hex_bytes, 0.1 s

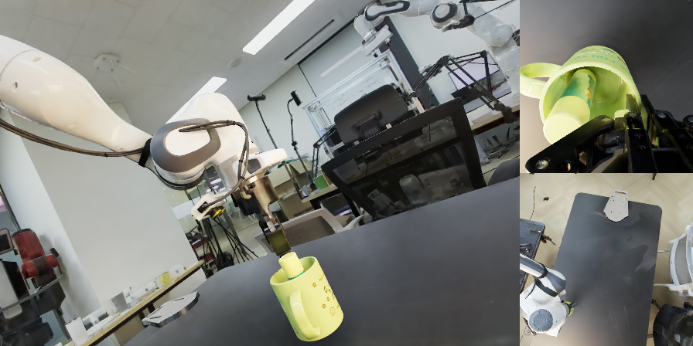R -13 145 486, -2 100 -2, -2 2 100, 7. Camera 242, 3 -6 100, 88 47 0

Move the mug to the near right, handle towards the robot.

7A778C8017FD80088CFFB
